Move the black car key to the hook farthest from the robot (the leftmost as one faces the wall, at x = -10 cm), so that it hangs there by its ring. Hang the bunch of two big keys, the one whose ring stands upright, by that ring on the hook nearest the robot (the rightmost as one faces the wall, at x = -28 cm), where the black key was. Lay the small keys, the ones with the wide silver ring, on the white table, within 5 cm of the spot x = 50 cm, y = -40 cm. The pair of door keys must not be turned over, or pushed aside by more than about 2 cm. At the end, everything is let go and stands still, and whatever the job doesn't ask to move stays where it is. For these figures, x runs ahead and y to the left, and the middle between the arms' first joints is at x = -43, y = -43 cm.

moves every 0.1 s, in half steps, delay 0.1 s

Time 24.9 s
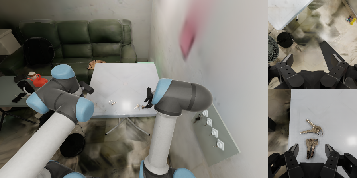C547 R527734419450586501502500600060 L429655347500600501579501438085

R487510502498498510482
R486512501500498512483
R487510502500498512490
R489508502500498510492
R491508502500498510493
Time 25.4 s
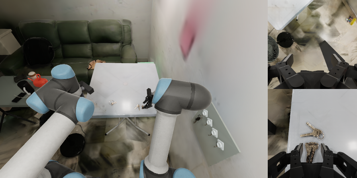C547 R525736420444583500500500600038 L429655347500600501579501438085

R493506503501500508500
R495506503501500506500
R496506501499500506500
R496506501501500506500
R496506501501500506500
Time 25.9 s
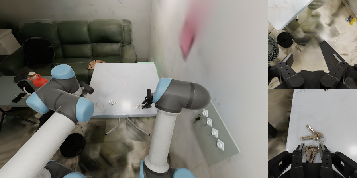C547 R522738420439579499499500600034 L429655347500600501579501438085

R497504504
R498504502499500504500
R500504502
R498504502499500504500
R500504502
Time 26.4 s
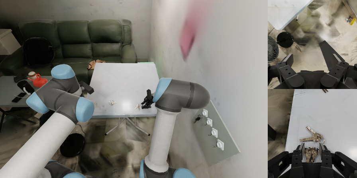C547 R521739420436577499499500600034 L429655347500600501579501438085

R498502502499500504500
R500502502
R500502502
R500504502
R500504502502502502500
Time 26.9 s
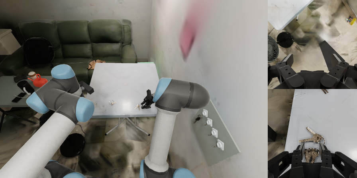C547 R520740420435576499499500600034 L429655347500600501579501438085

R500504502
R500504502
R498504500
R498504500
hold
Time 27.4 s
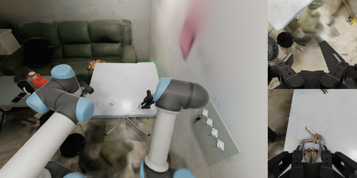C547 R520741420434575500499500600034 L429655347500600501579501438085

hold
hold
hold
R502500500500500500466
R502500500500500500466
R500500500500500500467
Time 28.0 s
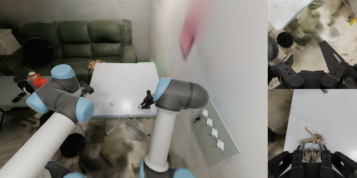C547 R520741420434575500499500600027 L429655347500600501579501438085

R500498500500500500479
R502498500500500500479
R502498500500500500479
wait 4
R502488500
R500478500
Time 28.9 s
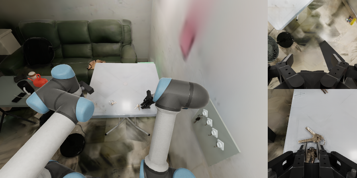C547 R520740420434575500499500600022 L429655347500600501579501438085

R500450500
R500430502
R500408502
R500404502
R500436500
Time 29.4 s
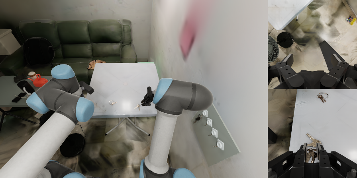C547 R520725420434575500500500600022 L429655347500600501579501438085

R500470502
hold
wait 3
R502486498500516498490
R503472496500532498490
R505460493498546498490
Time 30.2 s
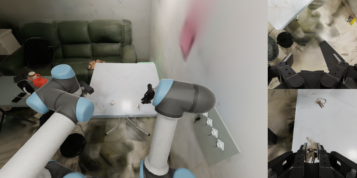C547 R520720420435576505508500600022 L429655347500600501579501438085

R508458491498546498490
R510456488498548498490
R513454484500548498490
R516452481500548498490
R518450477500546498490
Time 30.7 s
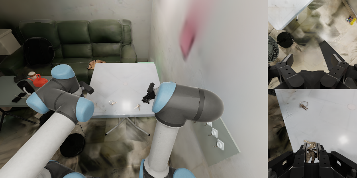C547 R523710417443577528544500590022 L429655347500600501579501438085

R523450472498546498490
R526450466498546500490
R530450461498546500490
R532450457498546500490
R535450452498546498490
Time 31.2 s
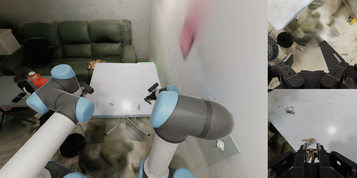C547 R528700410455578544570500571022 L429655347500600501579501438085

R538450448498548498490
R541452442498548498490
R546452439498548500490
R537466452500534500490
R527476464500524500490
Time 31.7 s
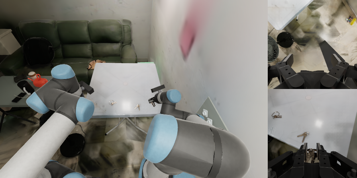C547 R538688397476579556592500538022 L429655347500600501579501438085

R519488475500516500490
R517486475498516500490
R517488475498516500490
R517488475498516500490
R517490475500516500490
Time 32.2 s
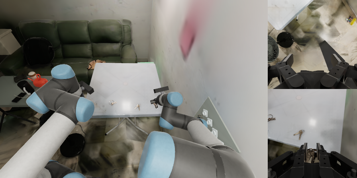C547 R541685392483580558596500528022 L429655347500600501579501438085

R519490475500514500490
R519490473498514500490
R519490473498514502490
R517490473498516502490
R517490473500516500490
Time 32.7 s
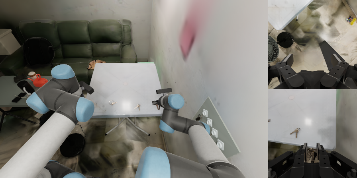C547 R546681386490580560599500516022 L429655347500600501579501438085

R514494480500512500490
R514496480498510500490
R514496478498512502490
R518492471498514500490
R520492471500516500490
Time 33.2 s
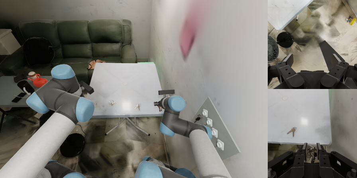C547 R549679382496580560600500507022 L429655347500600501579501438085

R519492473498514500490
R519494473498516502490
R514496478498512502490
R515496476500512500490
R517496475500512500490
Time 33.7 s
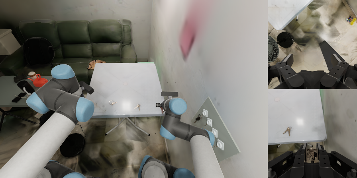C547 R553677376503580559600500496022 L429655347500600501579501438085

R520494471500514500490
R519494473498514502490
R517494473498514500490
R520496471498514500490
R517496475500512500490
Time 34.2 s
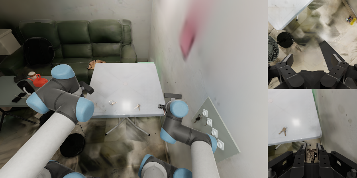C547 R557675370509581559599500485022 L429655347500600501579501438085

R516498477498512502490
R517498475498514502490
R520496471498516500490
R520494471500514500490
R519496473500514500490
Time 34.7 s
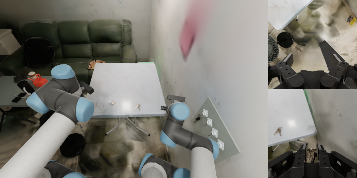C547 R561673364515581557597500475022 L429655347500600501579501438085

R519498473500514502490
R516498477498512502490
R515498474498512502490
R517498475498514500490
R520496471500516500490
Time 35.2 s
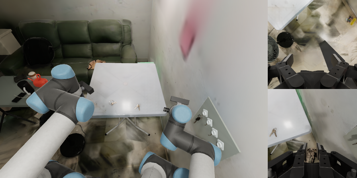C547 R564672359520581555594500466022 L429655347500600501579501438085

R520498471500514500490
R520498471498514502490
R519498473498514502490
R514498478498512502490
R515498476500512500490
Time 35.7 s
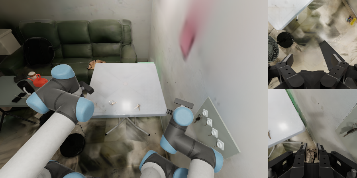C547 R569671353526582552589500455022 L429655347500600501579501438085

R517500475500514500490
R520498471500516500490
R519500473498516502490
R518500471498514502490
R520498471498516502490
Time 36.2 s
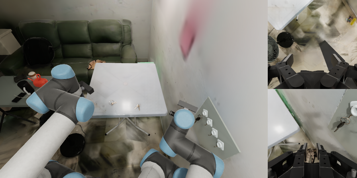C547 R573670348531582548584500446022 L429655347500600501579501438085

R514498478500510500490
R514500480500512500490
R516500479500512500490
R519498473500516502490
R520498471500516502490
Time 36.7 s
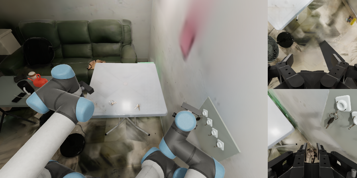C547 R576669342535582545578500438022 L429655347500600501579501438085

R520498471500516500490
R517498473498516500490
R517498473498516500490
R517500473500516502490
R519498473500518500490
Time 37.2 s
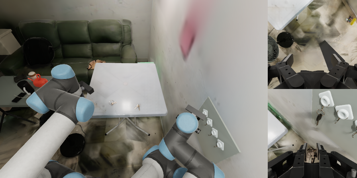C547 R580669336540583539570500429022 L429655347500600501579501438085

R519500473500518502490
R519500473498518502490
R516500477500514502490
R514498478500514500490
R515498476500516500490
